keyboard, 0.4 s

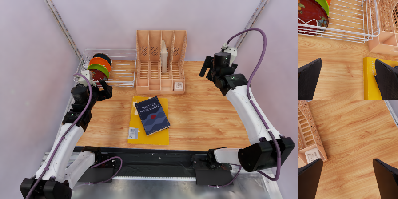R 319 572 492, 29 51 81, 93 5 -37, 84. L -254 618 436, 8 30 95, 97 -23 -1, 84. Camera 855, -1 86 51, 100 1 0

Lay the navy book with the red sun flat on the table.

R> a34 f14 w33 q4 l1
